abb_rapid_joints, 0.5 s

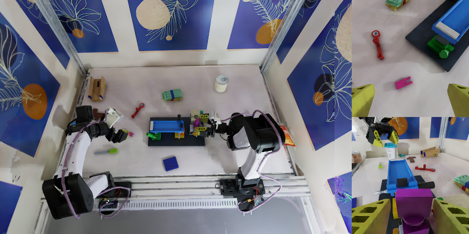R joints 8 103 19 78 -68 -5, 278 -113 117, 25 97 -4, 97 -25 -2, 48. L joints 11 62 43 -43 39 51, 260 249 142, 47 -55 -69, -75 -66 1, 85. Camera -169 -15 949, 51 1 -86, -2 -100 -2
T_ROB_R: MoveAbsJ [7.5,103.1,18.5,78.3,-68.1,-4.7], vmax, fine, tool0;
T_ROB_R: g_MoveTo 47.5;
T_ROB_L: MoveAbsJ [11.4,62.3,42.9,-43.0,39.5,51.0], vmax, fine, tool0;
T_ROB_L: g_MoveTo 84.9;

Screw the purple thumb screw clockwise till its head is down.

T_ROB_R: MoveAbsJ [8.7,76.6,31.8,14.3,-63.8,-26.7], vmax, fine, tool0;
T_ROB_R: g_MoveTo 48.5;
T_ROB_L: g_MoveTo 85.4;
